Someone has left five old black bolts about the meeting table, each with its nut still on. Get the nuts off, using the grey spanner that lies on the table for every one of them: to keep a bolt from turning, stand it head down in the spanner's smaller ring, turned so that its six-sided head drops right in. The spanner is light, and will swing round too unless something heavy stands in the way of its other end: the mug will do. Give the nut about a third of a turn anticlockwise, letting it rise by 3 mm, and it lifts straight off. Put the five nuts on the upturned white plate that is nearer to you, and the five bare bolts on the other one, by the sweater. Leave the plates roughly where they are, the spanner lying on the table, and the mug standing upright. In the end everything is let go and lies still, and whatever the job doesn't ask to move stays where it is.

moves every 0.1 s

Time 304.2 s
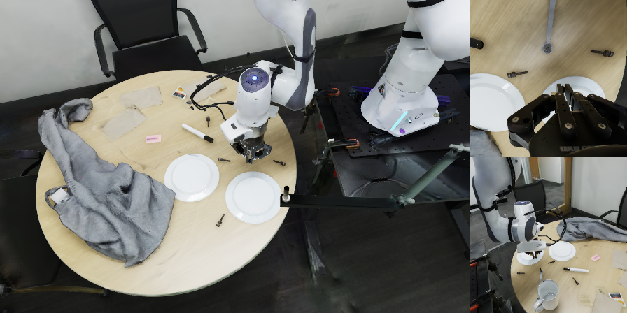C558 R514717377501600497596499471012e546553408

R507488469504495500490
R506488463504494501490
R503488472503496501490
R502489470504496501490
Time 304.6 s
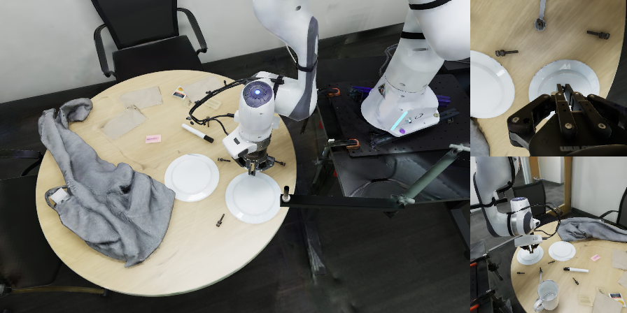C558 R515717366501600497597498476012e546553401

R502490468503495501490
R502491463503494501490
R502492472503496501490
R502503473503496501490
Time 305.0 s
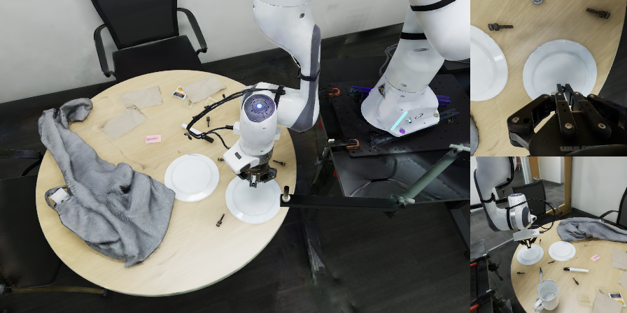C558 R516715355501600497598499482012e546553396

R501511476503496501490
R501517477503496501490
R501519480503497501490
R499514489503498501490
